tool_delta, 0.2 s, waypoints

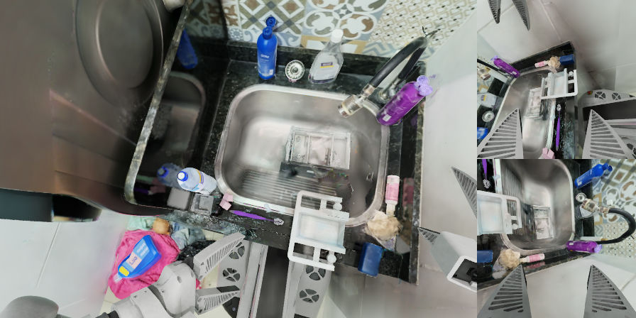R 320 495 39, 9 82 57, 24 -57 79, 119. L -68 558 -80, 64 71 28, -13 47 -88, 119. Camera 1027, -11 96 26, 99 11 0

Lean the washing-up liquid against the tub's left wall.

R500500500500500500499 L506491505499500503500
